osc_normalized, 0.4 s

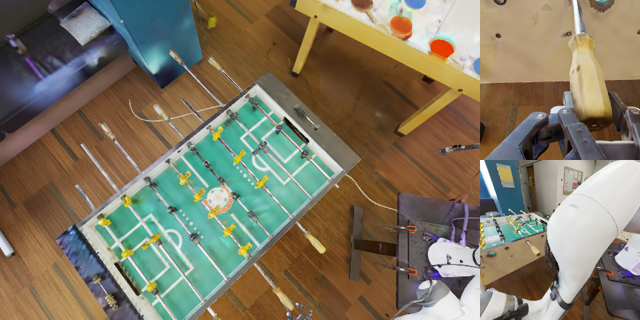R 748 340 74, 69 -55 -47, -64 -77 -4, 39. Camera 1045 -2 1396, 4 -25 -97, -99 -16 0

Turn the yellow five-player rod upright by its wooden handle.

[0.023, -0.011, -0.001, 0.359, -0.298, 0.006, 1.00]
